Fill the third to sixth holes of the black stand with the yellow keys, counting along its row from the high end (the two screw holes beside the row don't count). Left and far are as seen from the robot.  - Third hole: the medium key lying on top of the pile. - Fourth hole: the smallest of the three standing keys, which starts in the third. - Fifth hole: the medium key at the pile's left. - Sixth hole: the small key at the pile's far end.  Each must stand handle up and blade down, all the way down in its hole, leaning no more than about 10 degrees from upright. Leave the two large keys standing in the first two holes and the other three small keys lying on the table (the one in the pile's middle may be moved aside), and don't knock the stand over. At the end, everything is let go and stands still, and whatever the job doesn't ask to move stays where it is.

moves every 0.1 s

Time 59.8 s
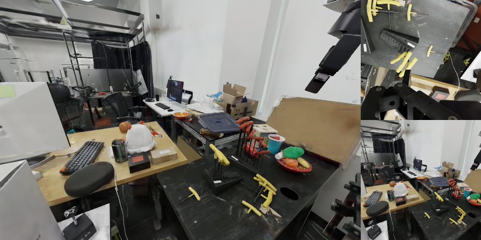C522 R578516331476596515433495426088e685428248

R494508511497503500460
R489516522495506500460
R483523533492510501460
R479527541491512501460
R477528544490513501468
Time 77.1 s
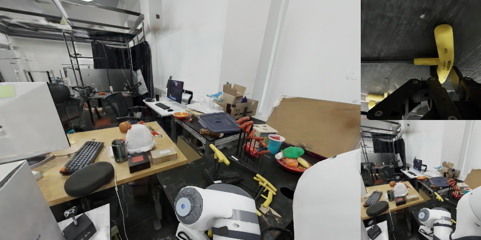C522 R538641340537581546420502560024e576503256

R500499499500500500511
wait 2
R500498499
R499496498
R498491497
R497487496e500487498
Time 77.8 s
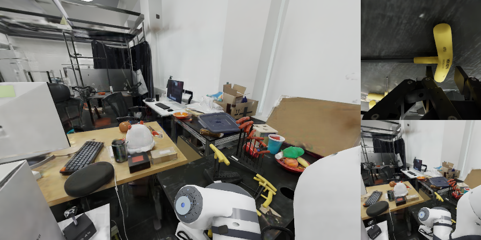C522 R537640340536581546420502560035e576501256

R504479496498503502500e500474500
R511473497496506504500
R523473499493512508500
R530475502490516511500
R536479504488519514500
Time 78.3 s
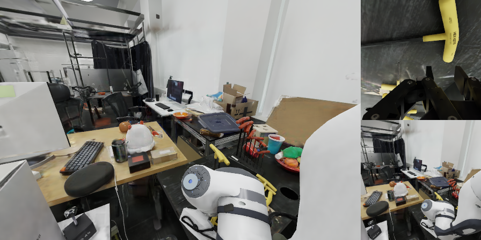C522 R543632340537585538428500569035e576490259

R539481505487519515500
R540481506487519516500
R540481505487519516500
R540481505488518517500
R540481507489519517500
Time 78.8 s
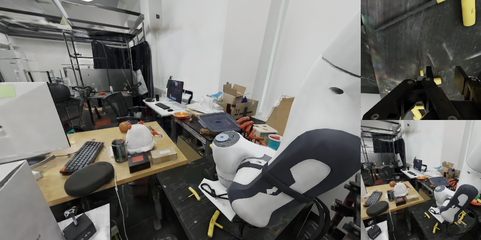C522 R558627343528595515447502585035e579472275

R541481509490519518500
R541481511491519518500
R542481514493519518500
R542481517494520517500
R542482521495520517500
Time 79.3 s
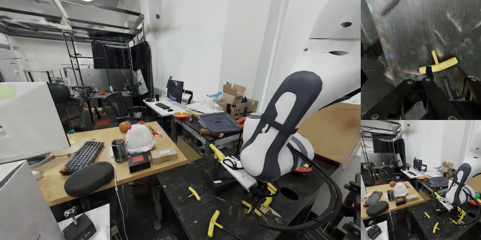C522 R573622347509600499470504595035e590458300

R542484523496520516500
R542486526497521516500
R542489528498521515500
R542492528499522515500
R542494528500522514500e575499559
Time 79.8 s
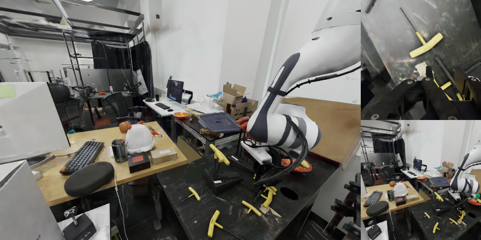C522 R585617356488599494492505600035e610451322

R541498526501522514500
R540501525502522513500
R538505523503522513500
R534510523504522513500
R529514520505522513500
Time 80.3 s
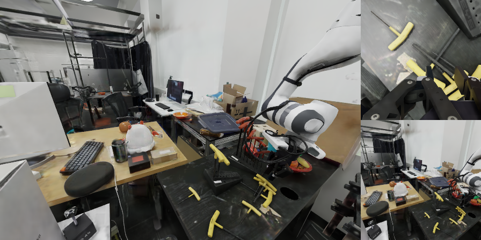C522 R600613367466594504521503598035e636450337

R527515519507522512500
R527514517508522510500
R529513516509522509500
R530513511510522508500
R531514508510522507500
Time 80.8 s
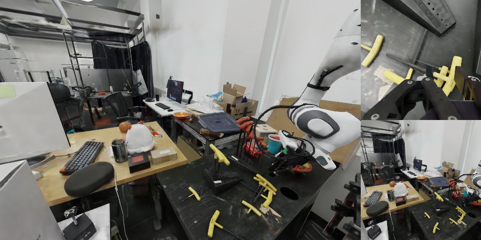C522 R607615376454585526546498589035e640451339

R530516507510521506500
R529518506509520505500
R523518503506515502500
R517522501502510499500
R512524502500506498500
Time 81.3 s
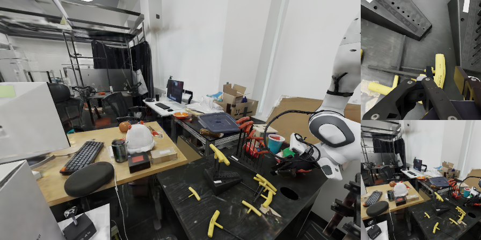C522 R612616379453577542561494579035e641452340

R509525503499504497500
R509527504499504497500e487522512
R509528504499504496500e486523512
R509529503499504496500
R508530503498503496500
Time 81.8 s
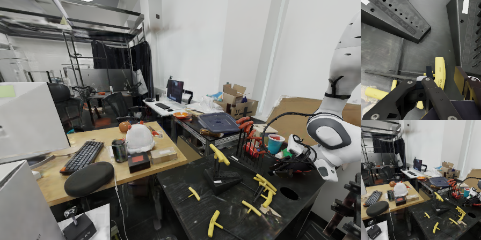C522 R610617380452576544562494578035e640454341

R509528502498503496500
R511526502498503496500
R513524500498503496500
R513522499498504496500
R513521499498503496500
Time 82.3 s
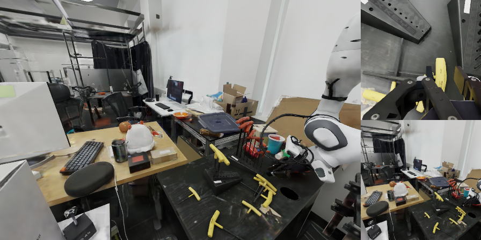C522 R610620381452576544563494578035e639456342

R513521499498503496500
R511518498498502496500
R507514498499502497500
R503508499
R501502500
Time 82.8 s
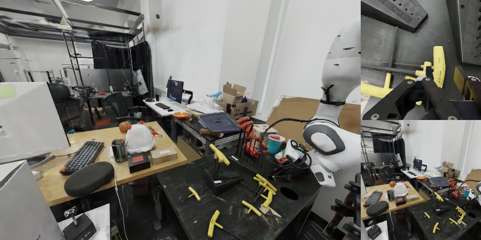C522 R613625381456578544565493576035e637460344

hold
R501496501
R501497500
R501497499
R501497499
R500497499
R500497499
R500497499
R500497499
R496504504500499500500
R493511507500498500500
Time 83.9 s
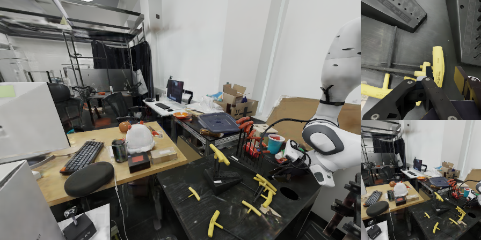C522 R613625382457578544564492576035e637460344

R492512508
R490518508
R489522507499497500500
R489523505499497500500
R489523504
